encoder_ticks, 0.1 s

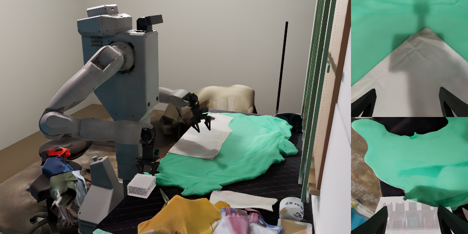R joints 33 -53 6 127 53 -34 82, 252 -343 48, 0 -12 -99, 100 0 0, 58. L joints -23 33 -9 -126 7 45 26, 401 157 117, 54 -49 -69, -68 -74 0, 75. Camera 885 -1651 879, -33 88 -34, 94 35 0
2422,1445,2121,3495,2655,1662,2976,58,1787,2420,1949,616,2131,2558,2345,75

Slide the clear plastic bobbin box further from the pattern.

2481,1422,2041,3468,2606,1716,2942,59,1672,2333,2116,586,2181,2613,2239,76
